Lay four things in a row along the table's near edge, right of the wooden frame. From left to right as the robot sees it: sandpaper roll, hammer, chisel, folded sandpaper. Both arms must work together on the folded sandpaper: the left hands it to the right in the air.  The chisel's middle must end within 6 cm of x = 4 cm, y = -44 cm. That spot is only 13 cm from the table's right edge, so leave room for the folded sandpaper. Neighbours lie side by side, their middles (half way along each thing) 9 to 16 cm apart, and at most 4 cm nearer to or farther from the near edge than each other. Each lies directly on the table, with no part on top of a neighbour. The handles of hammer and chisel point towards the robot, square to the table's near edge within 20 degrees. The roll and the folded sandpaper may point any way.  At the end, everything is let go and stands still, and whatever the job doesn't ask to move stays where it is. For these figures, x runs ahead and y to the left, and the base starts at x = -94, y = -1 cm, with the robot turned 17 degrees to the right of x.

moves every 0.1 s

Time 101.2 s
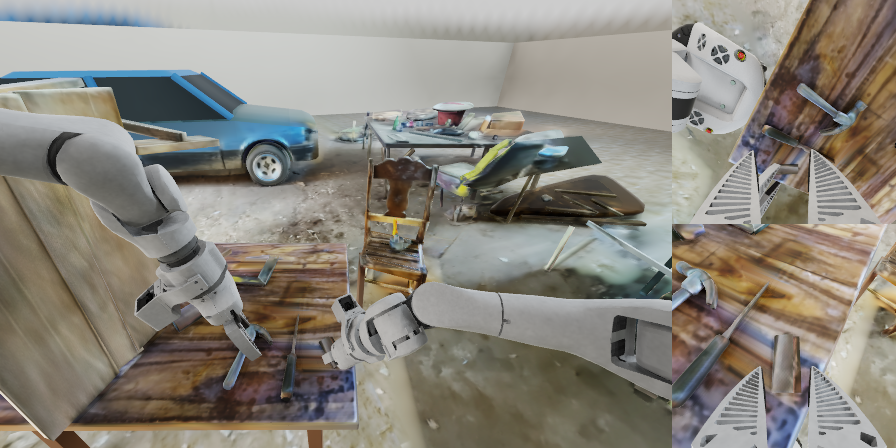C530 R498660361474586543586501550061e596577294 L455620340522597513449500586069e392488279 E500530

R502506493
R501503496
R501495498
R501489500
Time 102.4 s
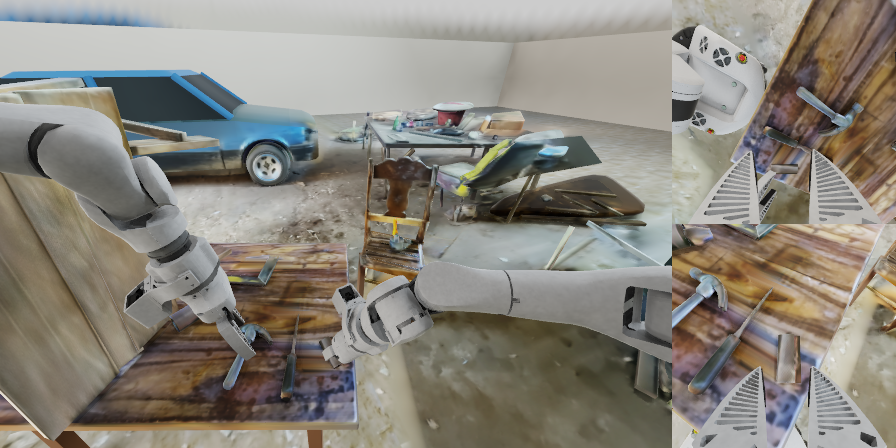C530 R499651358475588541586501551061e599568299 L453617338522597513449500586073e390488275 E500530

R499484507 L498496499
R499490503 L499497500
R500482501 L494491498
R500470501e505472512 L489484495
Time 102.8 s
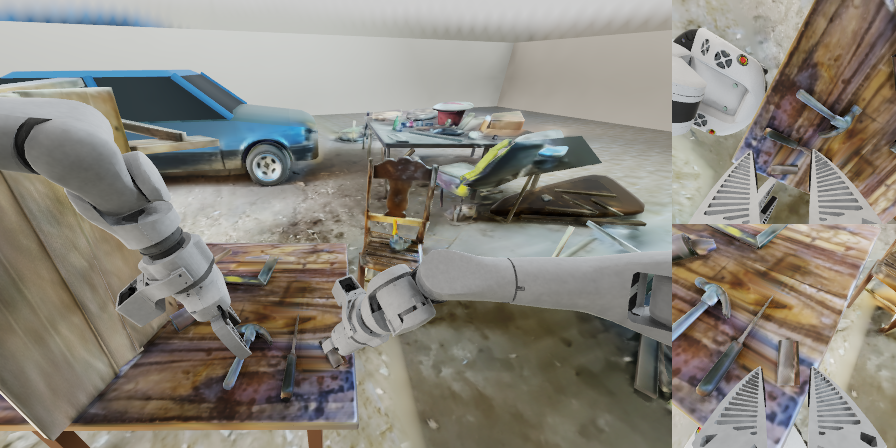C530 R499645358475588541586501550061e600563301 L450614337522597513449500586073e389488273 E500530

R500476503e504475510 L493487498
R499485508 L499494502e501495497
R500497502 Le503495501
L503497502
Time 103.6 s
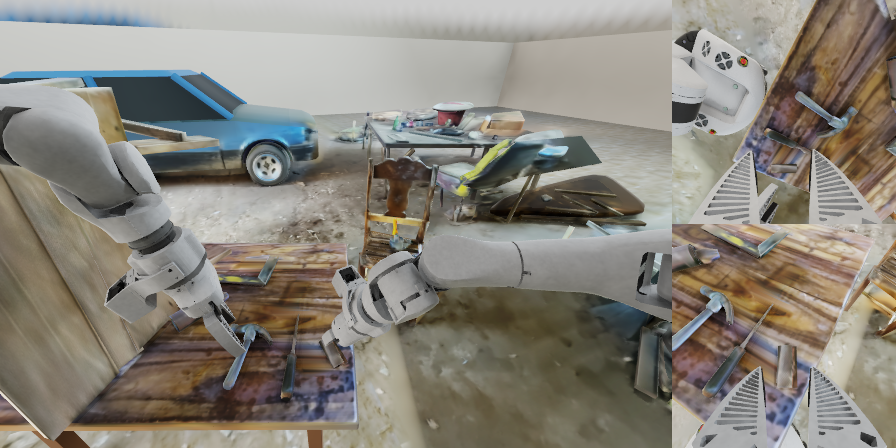C530 R499640359475587542586501550061e600558303 L449612337522597513449500586073e388487270 E500530

hold
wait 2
L496501503500499501500e503498503
L486504511499497504500e506497508
L471508521499495507500e509497516
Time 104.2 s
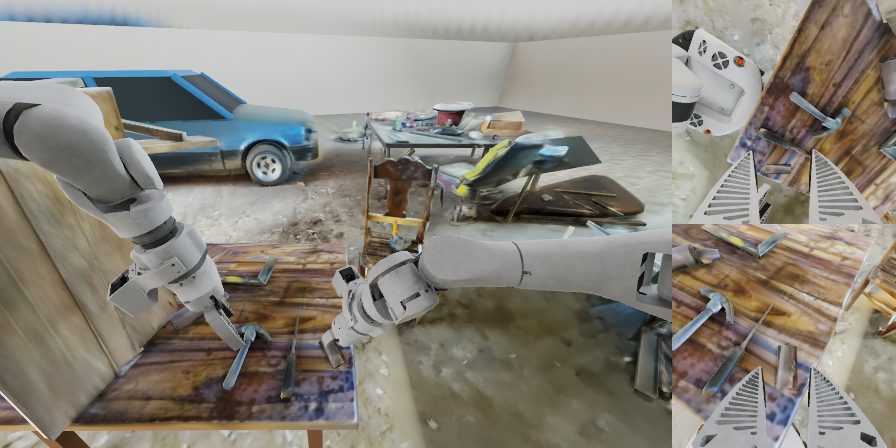C530 R499640359475587542586501550061e601558303 L446612341519597514447498585073e390486273 E500530

L455514527498493510500e513497521
L445515536499492513500e517497527
L439515541499491515500e522500534
L437516544499491516500e526504539
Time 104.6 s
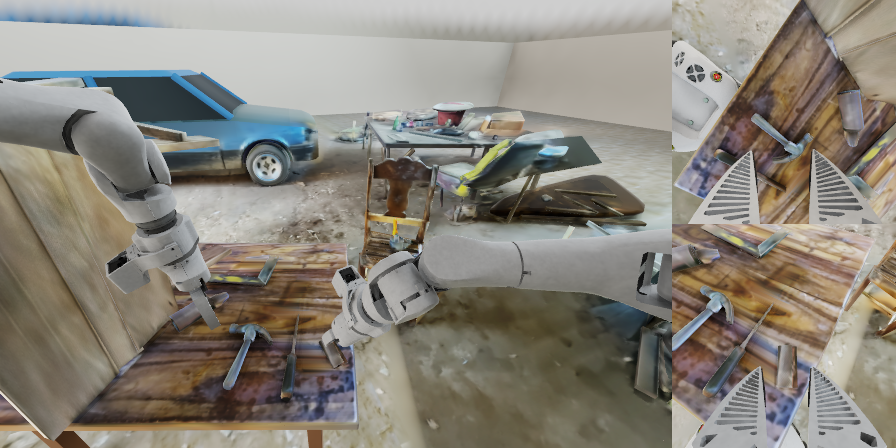C530 R499640359475587542586501550061e601558303 L425617357501599515438489578073e398486284 E500530

L439517545499492517500e529510543
L445518544499492517500e533516545
L454520540499492516500e535522545
L463522538499494515500e536528542
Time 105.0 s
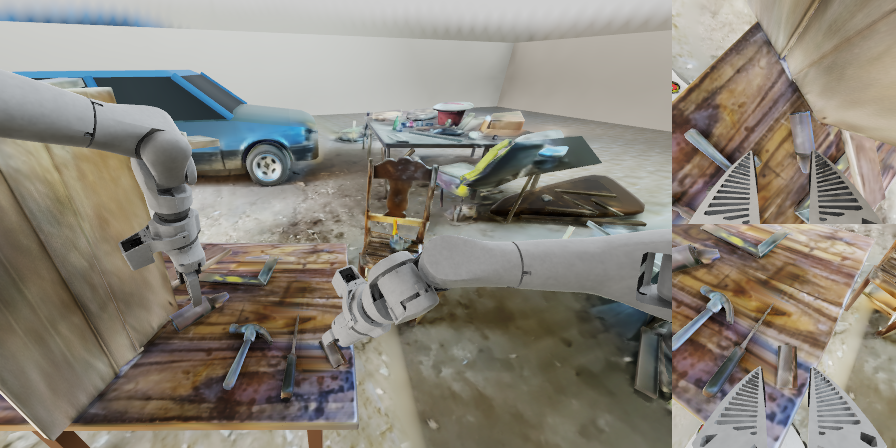C530 R499640359475587542586501550061e601558303 L405622377478596515433474570073e411492301 E500530

L473524534499494513500e537533539
L483528526499494511500e537536535
L491529520498495509500e535537529
L497529514498496508500e532537523
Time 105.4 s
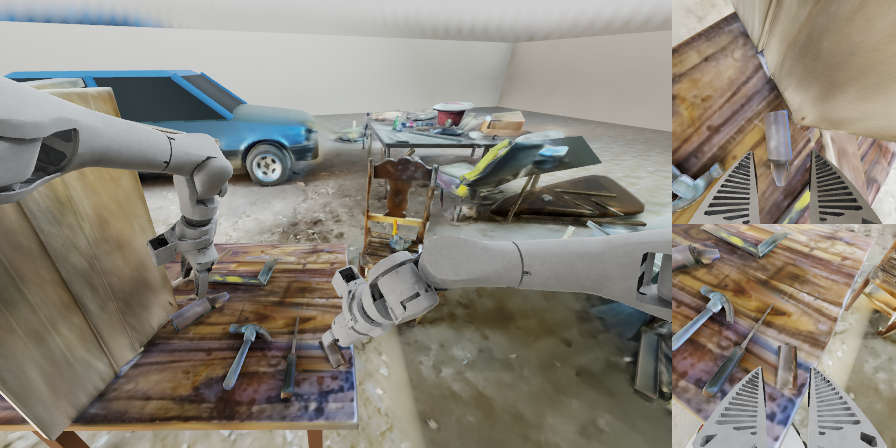C530 R499640359475587542586501550061e601558303 L400631390465593513432465564073e424505314 E500530

L501529506498497506500e528534517
L501526501498497505500e523528512
L501518500499498504500e518521508
L501512498e510513504
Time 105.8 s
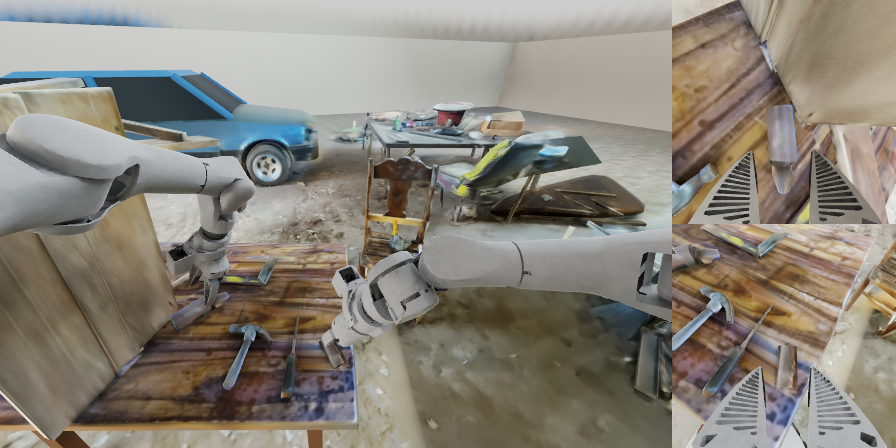C530 R499640359475587542586501550061e601558303 L401640392460591511432462563073e433515319 E500530

L500505497e504506502
L498501497
L497500498
L498500497
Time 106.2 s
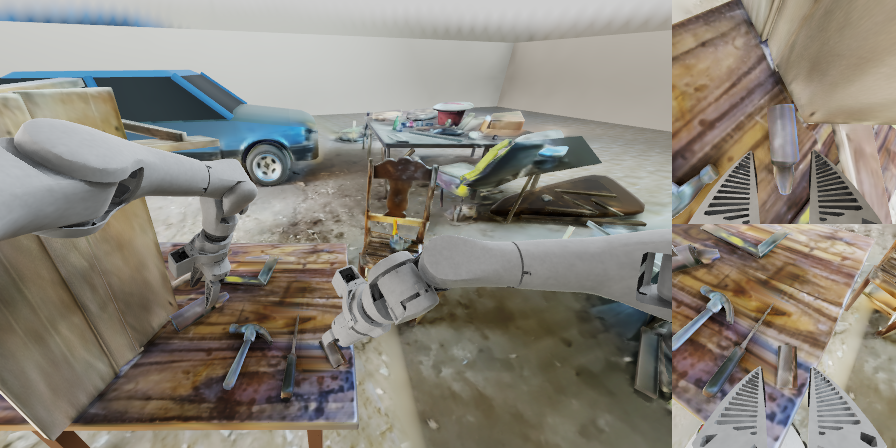C530 R499640359475587542586501550061e601558303 L402641391459591511432462563073e434516319 E500530

L498500497
L498500497
L498500498
hold
hold
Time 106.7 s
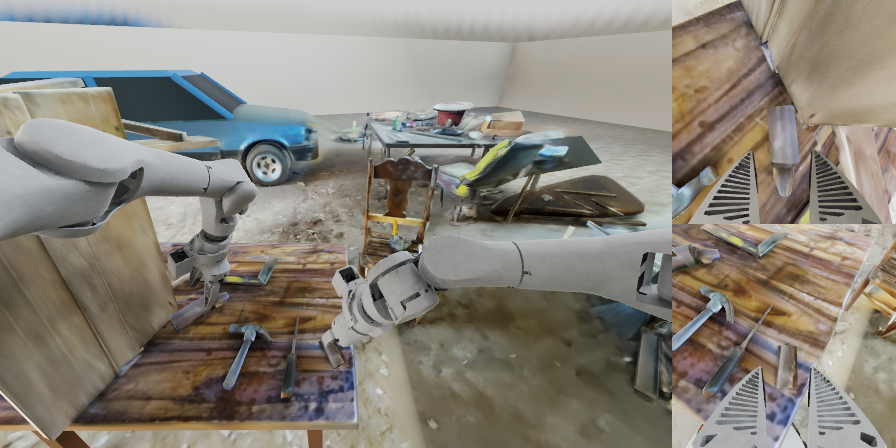C530 R499640359475587542586501550061e601558303 L401641391459591510432462563073e434517319 E500530

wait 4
L497505501500499500500
L494510502
L493513504
L494514505500500500500e514512503
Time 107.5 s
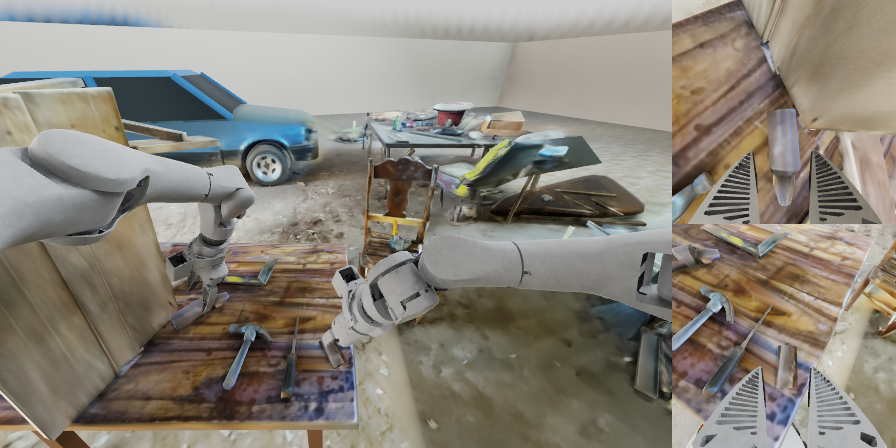C530 R499640359475587542586501550061e601558303 L398645390458590508431462562073e435520320 E500530

L495512505e515511503
L502511509
L501514506
L498515506
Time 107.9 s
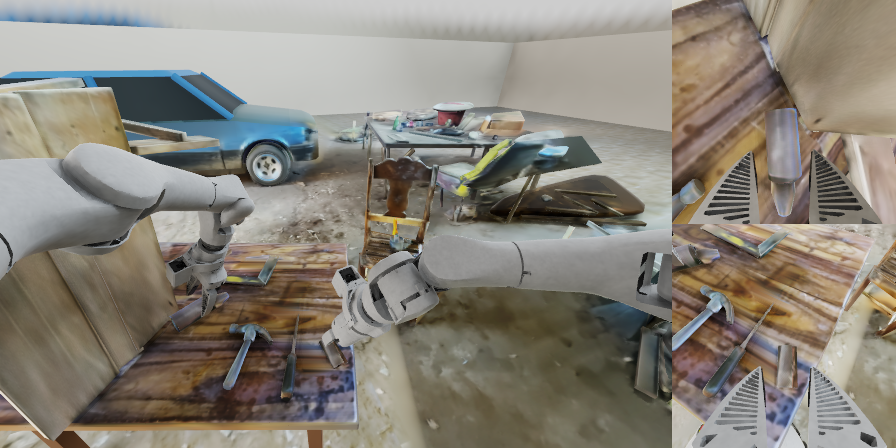C530 R499640359475587542586501550061e601558303 L397649392458591508430463561073e440524321 E500530

L497515506
L498515506
L499511505
L498511506
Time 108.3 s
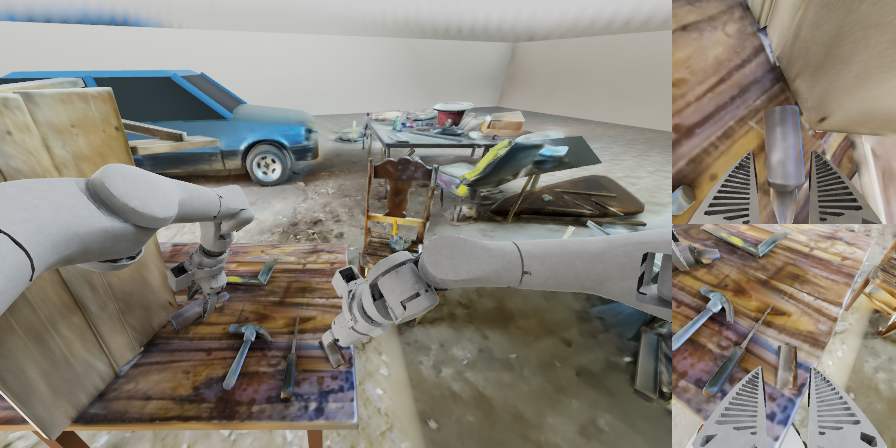C530 R499640359475587542586501550061e601558303 L395654393458591508430463561073e443531321 E500530

L497513507e516523499
L498513506
L504511506
L501510504
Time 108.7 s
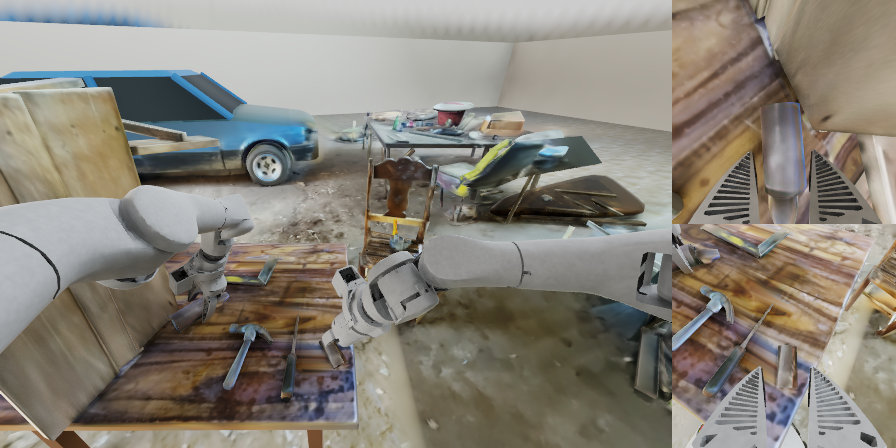C530 R499640359475587542586501550061e601558303 L394658394458591508430463561073e448538321 E500530

L500506504500500500460
L501503503500500500460
L503502503501501500460e497498501
L502501502500501499460e493492502
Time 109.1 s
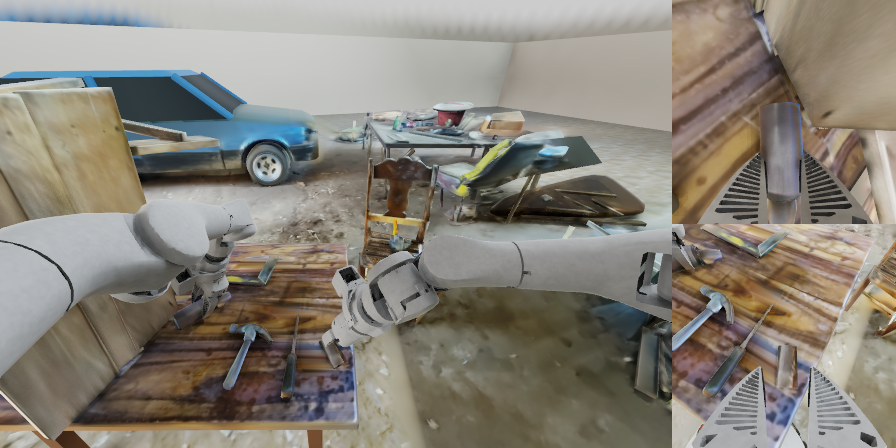C530 R499640359475587542586501550061e601558303 L394659395458591508431462561045e450541320 E500530

L499501499500500499460
L499501500500500500460
L505496500e497490502
L508491501
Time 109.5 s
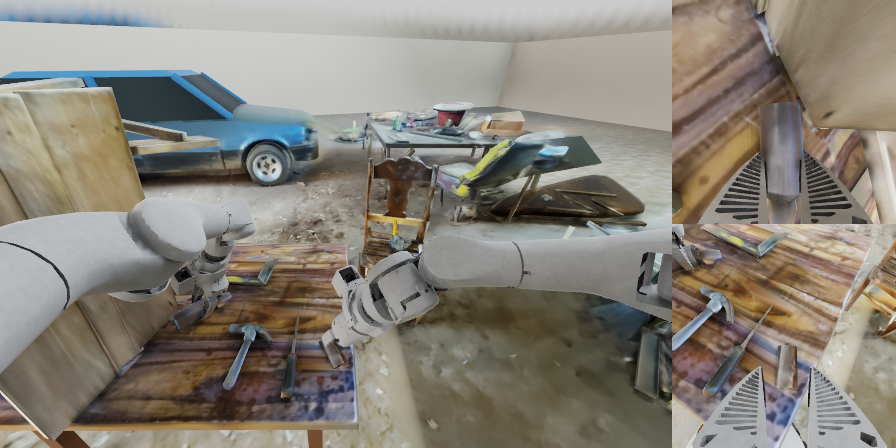C530 R499640359475587542586501550061e601558303 L395659395459591508431463562045e449539321 E500530

L508484498
L510478498
L511477499e495469501
L511477500e499473500
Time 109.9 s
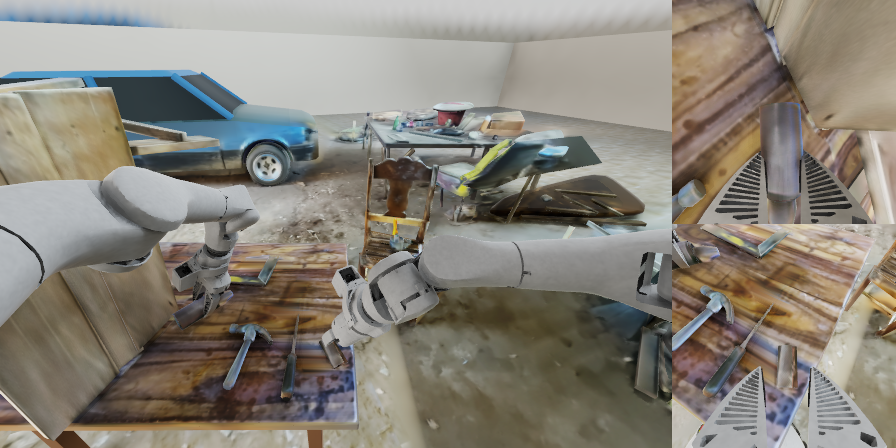C530 R499640359475587542586501550061e601558303 L399653392459591507430464561045e445530321 E500530

L509482507
L504492504
L502497502
L501498502
L501498502
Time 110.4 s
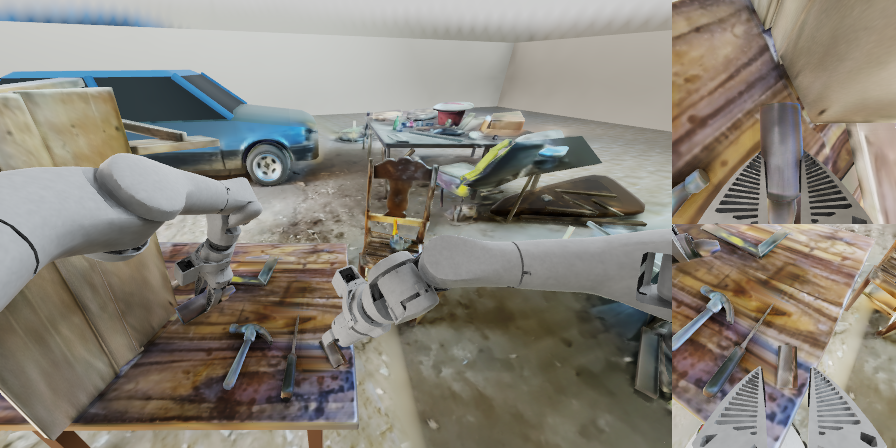C530 R499640359475587542586501550061e601558303 L400650394459591508430463561045e445527321 E500530

L502498501
L500498501
L498498501
L499498501
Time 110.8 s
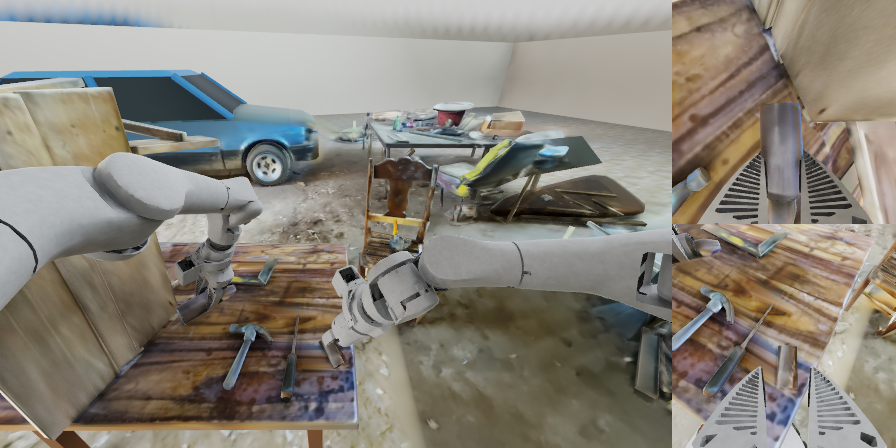C530 R499640359475587542586501550061e601558303 L401650394459591508430463561045e445527321 E500530

hold
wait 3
L501500494500496500490
L502500488501492500490
L503502486500492500490
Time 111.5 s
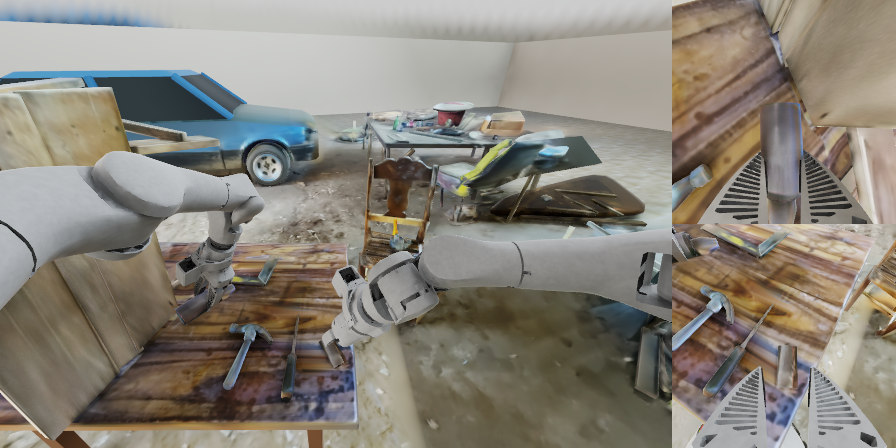C530 R499640359475587542586501550061e601558303 L401649392458590506427462556045e445526321 E500530

L502502484499492500490
L505502484500491499490
L505502483500490499490
L502502483499490499490e511505500
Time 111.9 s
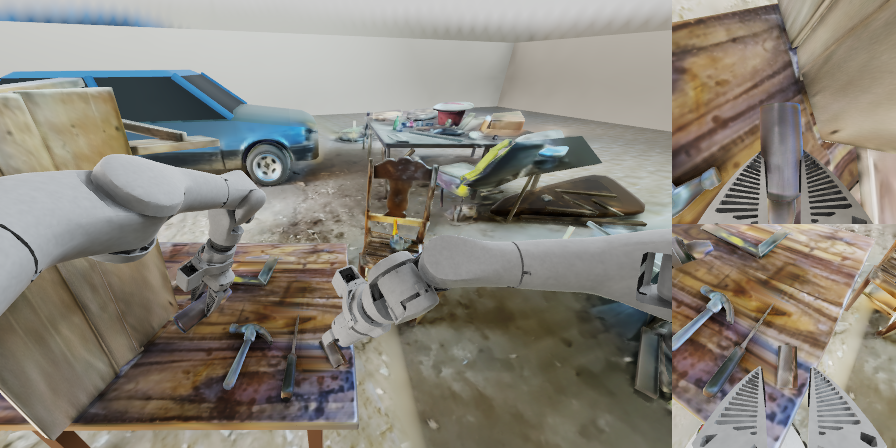C530 R499640359475587542586501550061e601558303 L401649385458591500420462546045e445527321 E500530

L503503483499490500490e513506500
L508498491501492500490
L506502484500491499490
L503502484500490499490e505505500
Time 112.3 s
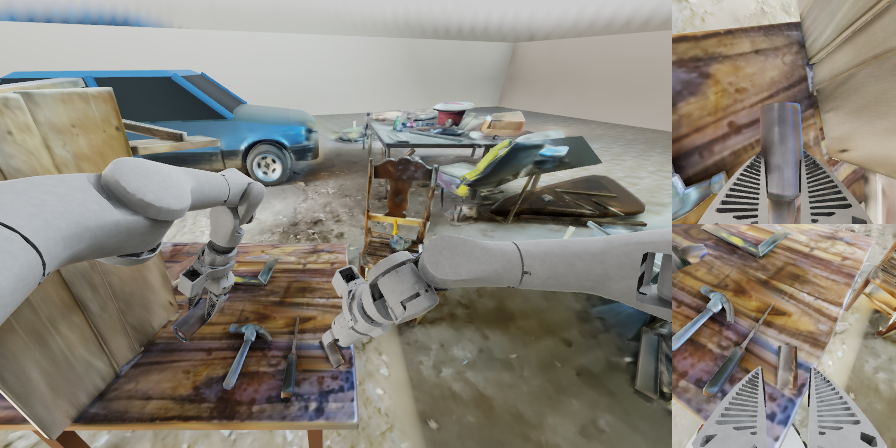C530 R499640359475587542586501550061e601558303 L403649379458591495414462535045e447528321 E500530

L502502483499490500490e509507500
L506497493501492500490
L506502484500490499490
L504500486500491500490
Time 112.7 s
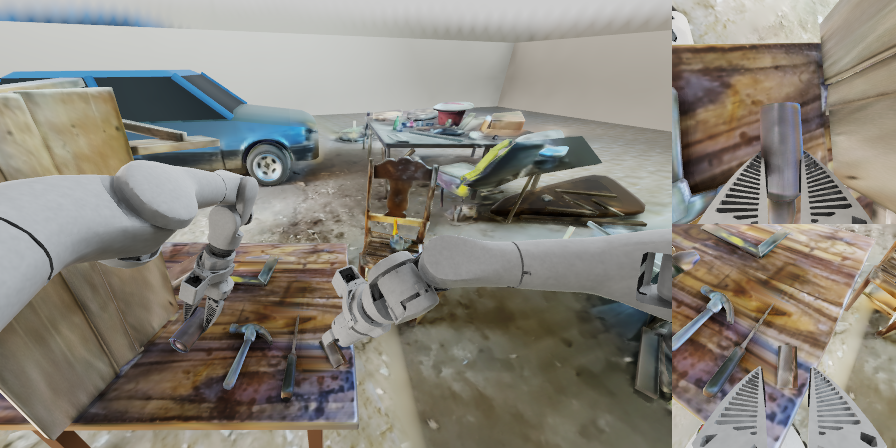C530 R499640359475587542586501550061e601558303 L404649373459591489410463523045e448530321 E500530

L503499488501491500490
L504499488501491500490
L502500489501490500490e496500500
L502501489501490500490e497500500
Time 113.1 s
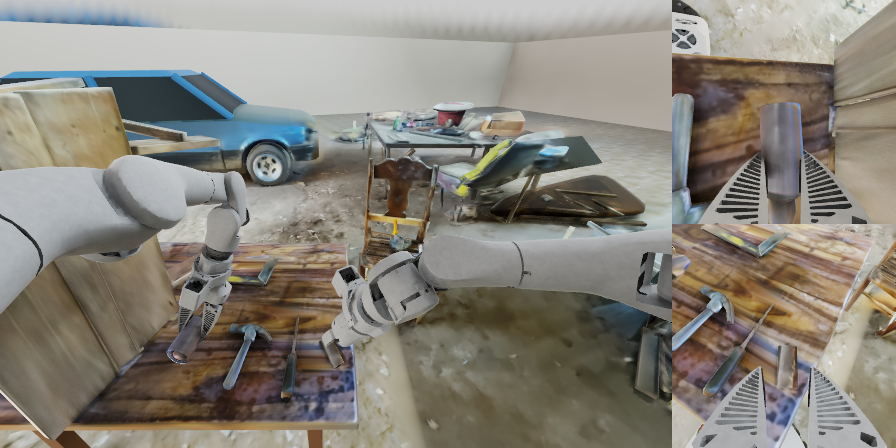C530 R499640359475587542586501550061e601558303 L405649366461590483408462511045e446529321 E500530

L505503494501493500490
L504507494501493500490
L502511492501492500490
L502511492501493500490
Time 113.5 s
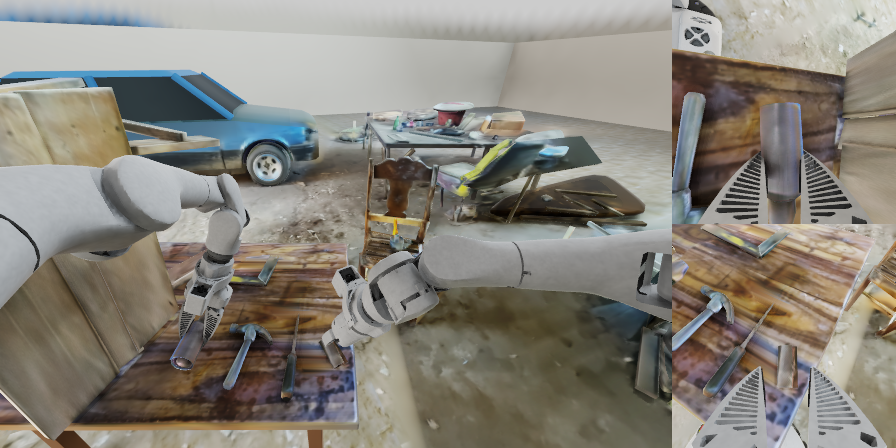C530 R499640359475587542586501550061e601558303 L407652363463590480408462501045e445530321 E500530

L501513496501497500490
L500514500
L500515501
L501513502e507521499
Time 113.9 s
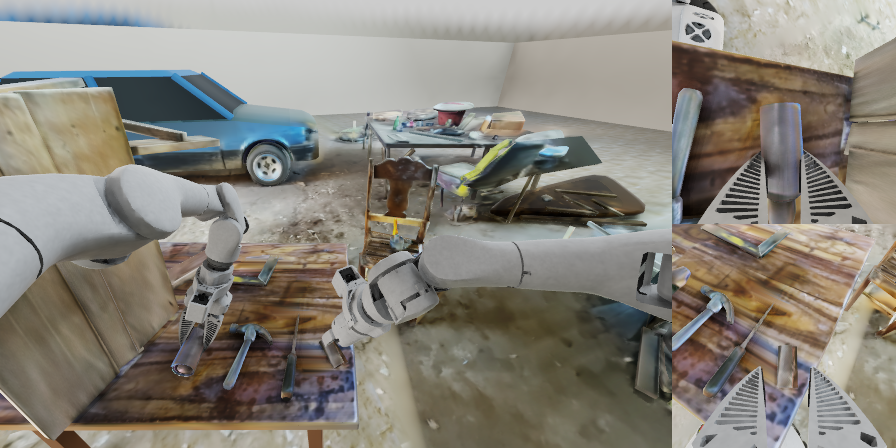C530 R499640359475587542586501550061e601558303 L406656362463591480408462499045e445533321 E500530

L503512500
L504507499499500499531
L503504498499500499531e501509499
L502503499500500500527e498501500
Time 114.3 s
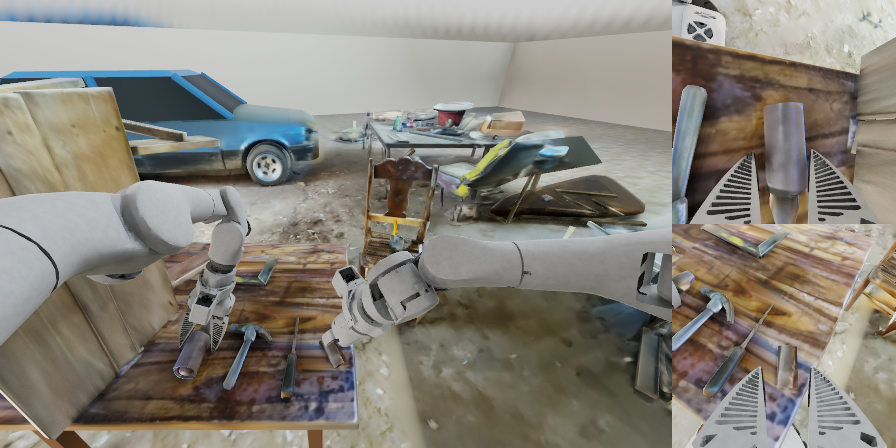C530 R499640359475587542586501550061e601558303 L407658362463591479407462500071e447538321 E500530

L497502498500499501505
L502501502
L503501502
L501501501
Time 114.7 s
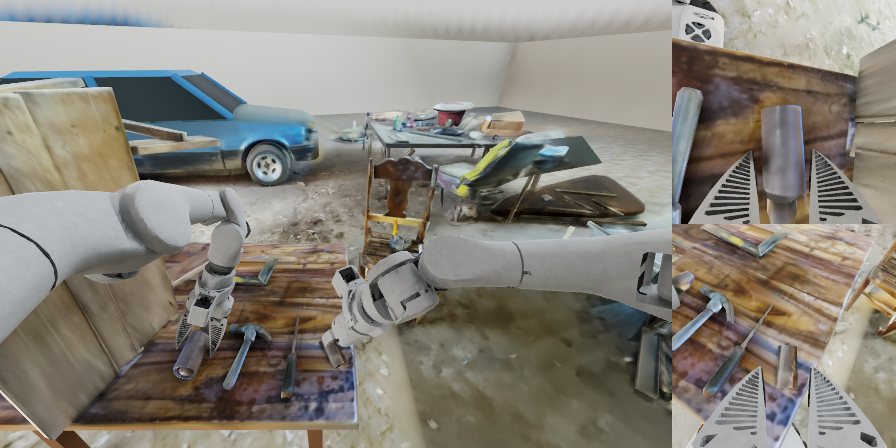C530 R499640359475587542586501550061e601558303 L406658362463590479408462500073e447537321 E500530

L504494501
L507487500
L508475502
L510467502
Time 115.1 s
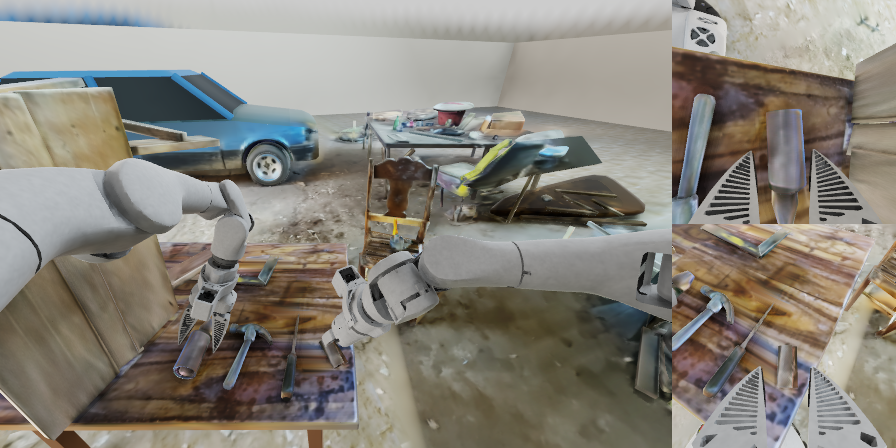C530 R499640359475587542586501550061e601558303 L410652361463590479408462500073e445528321 E500530

L509458501
L507453500
L493454497
L479457493e470458489
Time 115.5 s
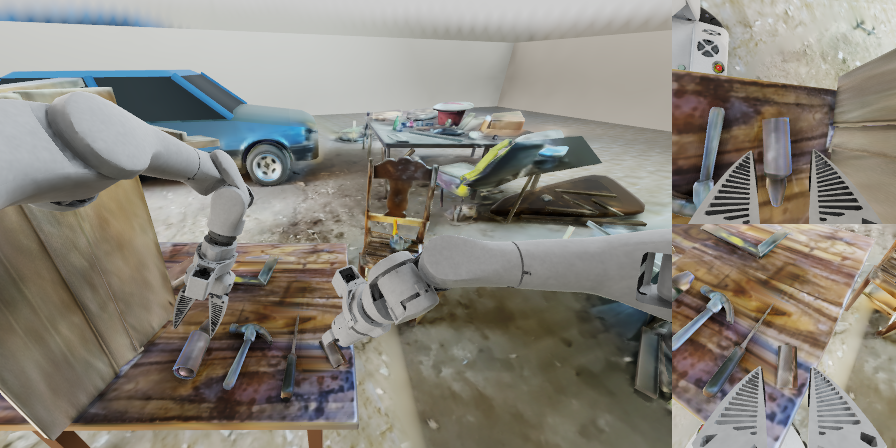C530 R499640359475587542586501550061e601558303 L411635360463590479408462500073e440512319 E500530

L472458490e466461486
L472460488
L476465490
L480471491
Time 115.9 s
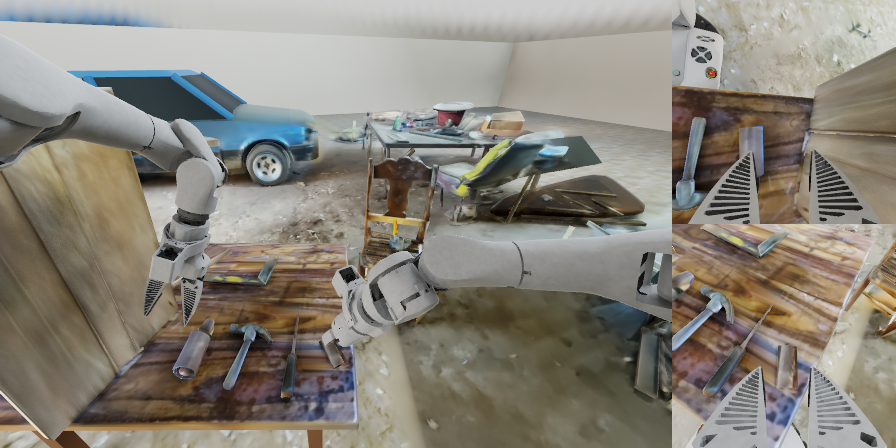C530 R499640359475587542586501550061e601558303 L402621356463591480407462499073e430499314 E500530

L488484495
L494493498
L496498498
L496499498
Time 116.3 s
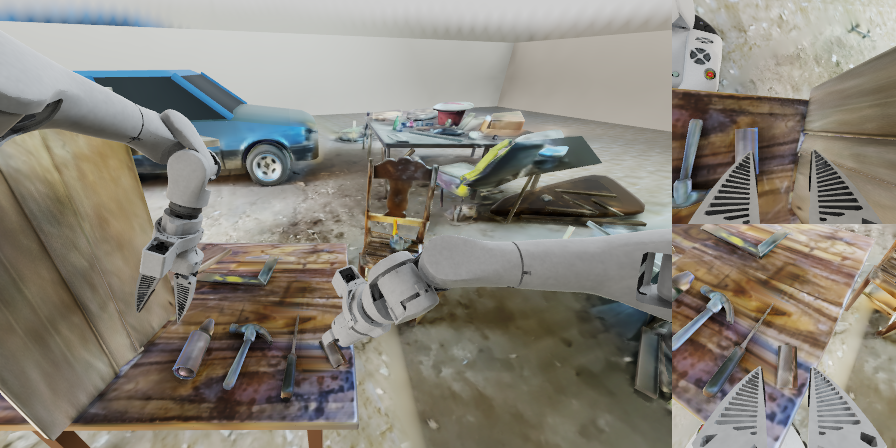C530 R499640359475587542586501550061e601558303 L400618355463591480407462499073e429497312 E500530

L496499498
L496499498
L497499498
hold
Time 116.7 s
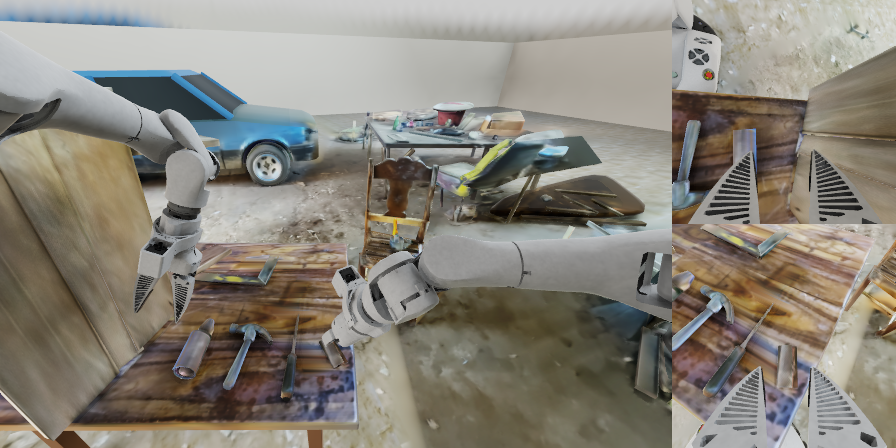C530 R499640359475587542586501550061e601558303 L399618355463591480408462499073e428497312 E500530

hold
hold
hold
hold
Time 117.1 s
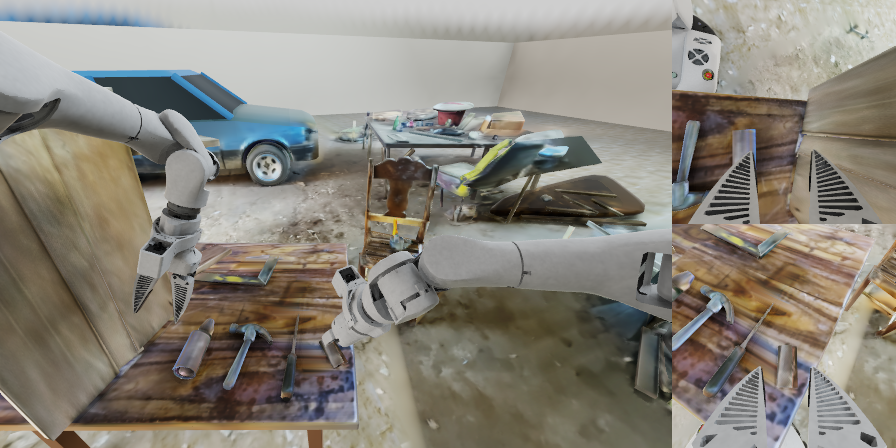C530 R499640359475587542586501550061e601558303 L399618355463591480408462499073e428497312 E500530

hold
hold
hold
hold
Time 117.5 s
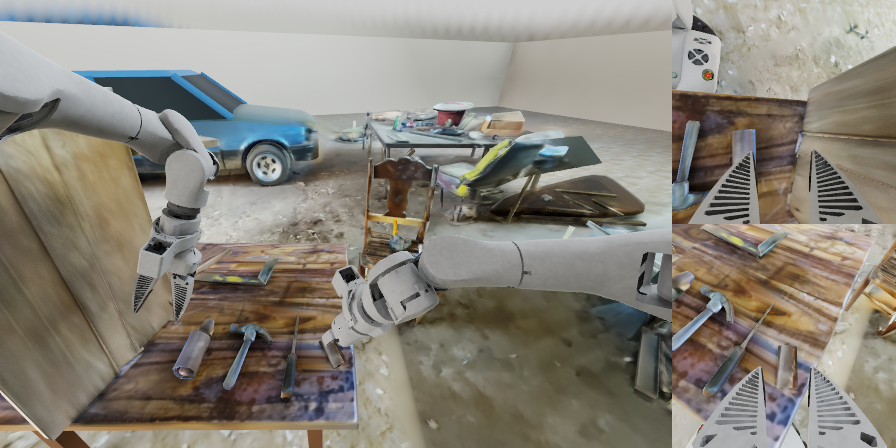C530 R499640359475587542586501550061e601558303 L399618355463591480408462499073e428497312 E500530

hold
hold
hold
hold
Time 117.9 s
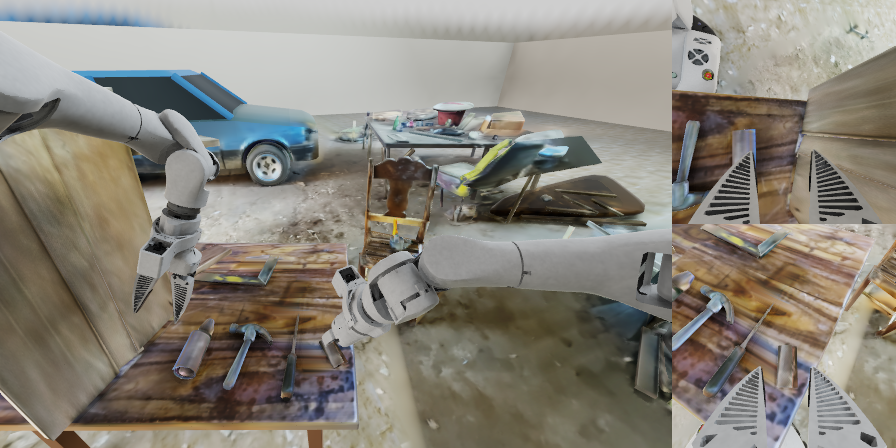C530 R499640359475587542586501550061e601558303 L399618355463591480408462499073e428497312 E500530

done
